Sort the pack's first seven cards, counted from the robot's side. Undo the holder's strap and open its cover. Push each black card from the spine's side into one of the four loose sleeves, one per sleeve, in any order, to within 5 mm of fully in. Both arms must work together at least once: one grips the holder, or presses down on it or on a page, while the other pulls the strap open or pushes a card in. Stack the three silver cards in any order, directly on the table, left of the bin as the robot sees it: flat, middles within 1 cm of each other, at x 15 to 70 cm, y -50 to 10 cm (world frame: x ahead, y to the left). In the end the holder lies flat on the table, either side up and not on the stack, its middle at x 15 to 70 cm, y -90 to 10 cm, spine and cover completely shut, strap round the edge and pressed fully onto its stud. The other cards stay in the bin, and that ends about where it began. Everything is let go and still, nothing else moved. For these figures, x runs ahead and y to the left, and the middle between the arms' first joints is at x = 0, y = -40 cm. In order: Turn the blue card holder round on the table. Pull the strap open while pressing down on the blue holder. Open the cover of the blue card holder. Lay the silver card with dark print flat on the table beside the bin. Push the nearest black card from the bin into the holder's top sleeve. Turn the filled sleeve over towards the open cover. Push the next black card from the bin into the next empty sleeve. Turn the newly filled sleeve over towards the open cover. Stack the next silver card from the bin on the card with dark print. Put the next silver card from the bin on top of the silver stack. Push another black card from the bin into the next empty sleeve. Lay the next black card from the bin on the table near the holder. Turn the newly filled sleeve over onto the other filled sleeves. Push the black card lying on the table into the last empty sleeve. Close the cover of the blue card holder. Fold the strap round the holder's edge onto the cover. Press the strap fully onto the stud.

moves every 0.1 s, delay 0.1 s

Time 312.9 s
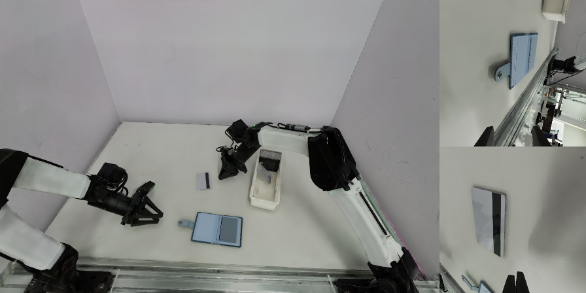C540 R500658391441580490579560513000 L456650342588548493548412496034

R476491506498502508500
R479491504498501507500
R481490505499501507500
R483489504500501506500
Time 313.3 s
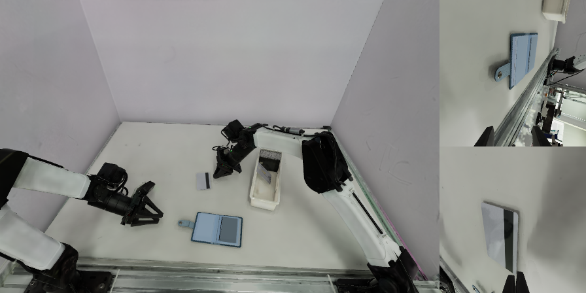C540 R496659393439578490578562508000 L456650342588548493548412496034

R487492502500500506500
R488494502501499506500
R489493502502498505500
R490494501501498505500
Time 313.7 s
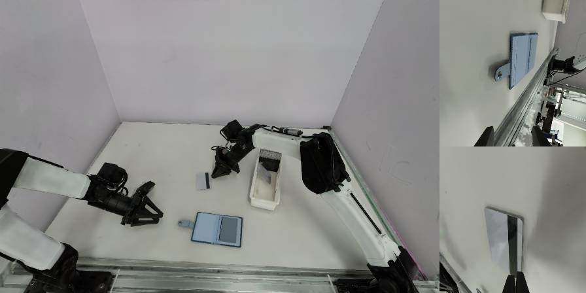C540 R495659393437577491577563507000 L456650342588548493548412496034

R492494500501498504500
R491492500501498504500
R491490500502498504500
R491490500502498505500
